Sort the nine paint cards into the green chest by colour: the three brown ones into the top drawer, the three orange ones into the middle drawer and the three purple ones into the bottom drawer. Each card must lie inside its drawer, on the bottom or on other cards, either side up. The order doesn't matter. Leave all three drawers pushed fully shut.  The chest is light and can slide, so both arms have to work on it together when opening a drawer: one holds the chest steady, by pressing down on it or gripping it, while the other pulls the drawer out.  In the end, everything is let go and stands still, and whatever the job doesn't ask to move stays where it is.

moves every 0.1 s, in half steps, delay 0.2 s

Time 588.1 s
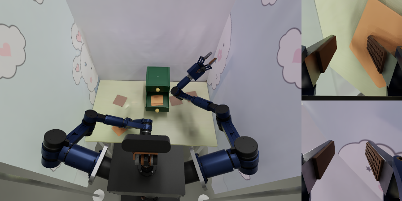C558 R603699462572444541568569476046 L432813394426564521561577483045

L487500477500494500500
L485500477498494500500
L485500479498492500500
L485500477500492500500
L485500477500494500500
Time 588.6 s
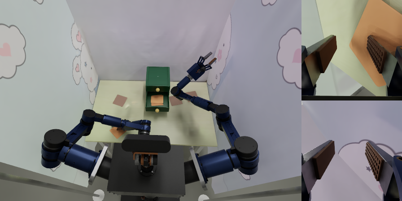C558 R603699462572444541568569476046 L429813389425564517562577486045

L485500477500494500500
L487500479500494500500
L489502483500494500500
L489500483500494500500
L489500485500494500500
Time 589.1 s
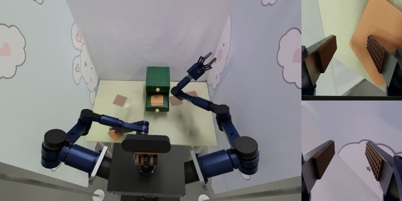C558 R603699462572444541568569476046 L425813383424564512563577490045

L491500486
L491500486500496500500
L493500488
L494500492500496500500
L495500490
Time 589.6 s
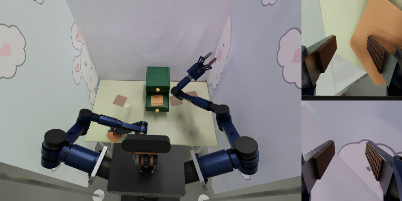C558 R603699462572444541568569476046 L423813379424564509563577493045

L495500490
L496502492500498500500
L496500492500496500500
L496500494
L496500494498498500500
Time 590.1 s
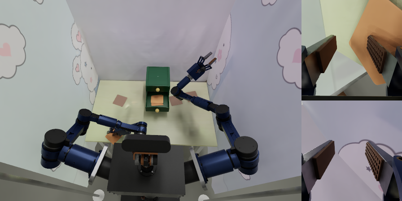C558 R603699462572444541568569476046 L421813376423564507564577495045

L496500494
L498500496500498500500
L498500496
L498500496
L498500496500498500500
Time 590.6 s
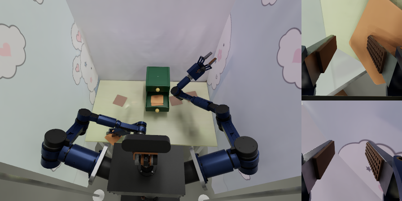C558 R603699462572444541568569476046 L420813375423564505564577495045

L498500496
L498500496
L498500496500498500500
L498500496
L498500496
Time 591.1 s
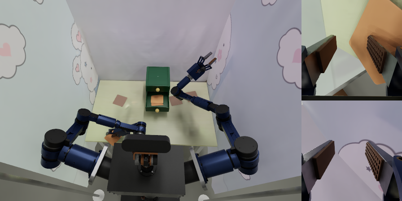C558 R603699462572444541568569476046 L420813374423564504564577496045

L498500494500498500500
L498500494
hold
hold
hold
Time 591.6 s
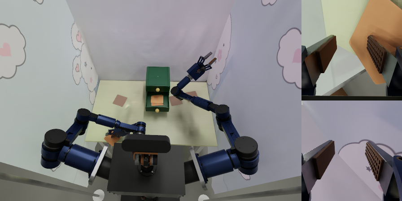C558 R603699462572444541568569476046 L419812373423564503564577497045

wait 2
L495500490500496500500
L491500482500492500500
L491500482500494500500
L493502484500496500500
L493502484500496500500
L496500492
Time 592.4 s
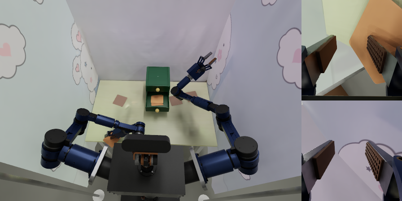C558 R603699462572444541568569476046 L418813370423564500564577500045

hold
L500496500
L500492500
L500484500
L500476500
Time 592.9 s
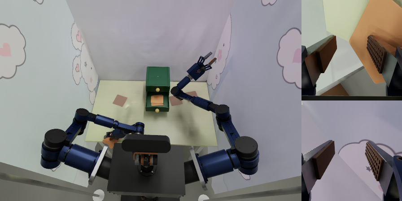C558 R603699462572444541568569476046 L417812368423564498564577501045

L500472502
L500472502
L500480502
L500492502
hold
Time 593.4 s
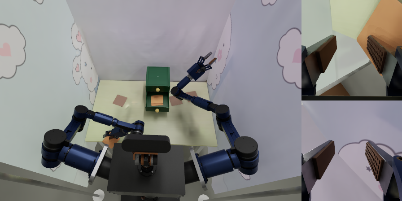C558 R603699462572444541568569476046 L417806368423564498564577501045

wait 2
L504502500
L514508501500502504500
L528514500500504508500
L540518496501504510500
L545516489501506512500
L549512479501508516500
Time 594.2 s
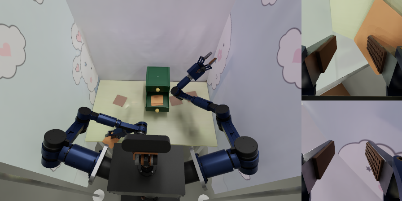C558 R603699462572444541568569476046 L421807368421561500561579500045

L548508471499506516500
L548502463499506516500
L542494462501506516500
L534490460499504512500
L524488469499504510500
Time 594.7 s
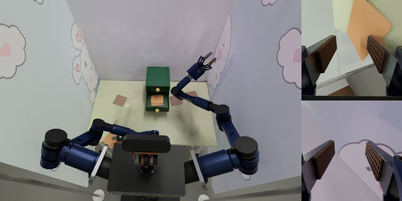C558 R603699462572444541568569476046 L433809362412548506548588497045

L515492481500502506500
L507498490
hold
hold
hold
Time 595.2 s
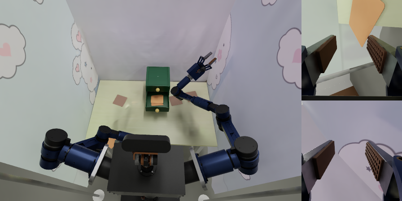C558 R603699462572444541568569476046 L438807357410542507542591496045

hold
L498512500
L498524500
L498528498
L498526498
L498526498
L498528498
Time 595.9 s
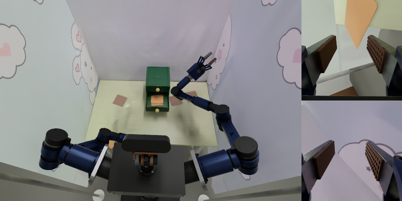C558 R603699462572444541568569476046 L437811357410542507542591496045

L500526498
L500514498
L492510498
L482514501
L476508501
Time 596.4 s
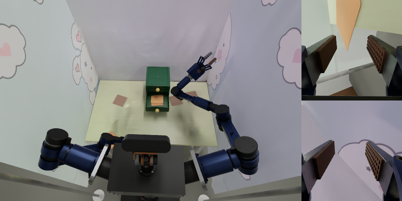C558 R603699462572444541568569476046 L437817357410542507542591496045

L472502502
L470502504
L470502504
L472500504
L480500501
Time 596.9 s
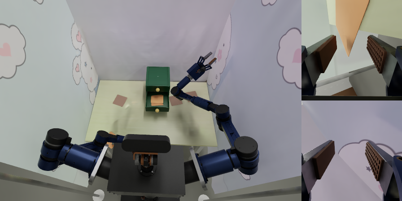C558 R603699462572444541568569476046 L430819358410542507542591497045

L484500501
L482500503
L488498503500500500495
L496494500500500500495
L500488500500500500489
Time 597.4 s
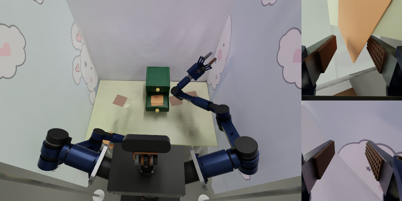C558 R603699462572444541568569476046 L425819358410542507542591497044

L500486500500500500489
L498484500500500500489
L496482500500500500489
L494480502500500500489
L494480502500500500489
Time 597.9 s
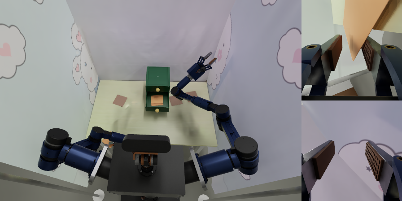C558 R603699462572444541568569476046 L424815358409542507542591496027

L494482502500500500490
L492482502500500500492
L496478502500500500494
L500474502500500500495
L500472502500500500495
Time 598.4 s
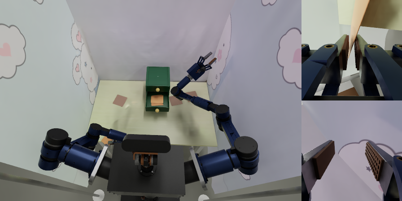C558 R603699462572444541568569476046 L423810358409542507542591496007

L498472500
L500474500
L500486502
L500496502500500500505
hold
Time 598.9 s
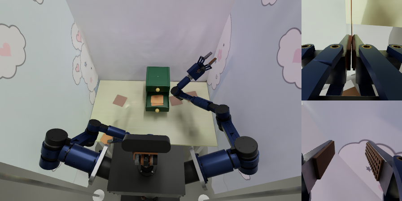C558 R603699462572444541568569476046 L422803358409542507542591496001

hold
hold
L502500508500502498500
L516502527500510492500
L531502552501520486500
L546496576501528484500
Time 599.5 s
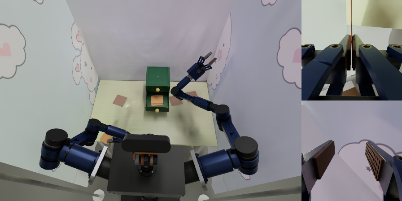C558 R603699462572444541568569476046 L423803360410543508543590495001

L561488595503536482500
L578476610505544480500
L593460617505552480500
L605444618507556484500
L612426612511558489500
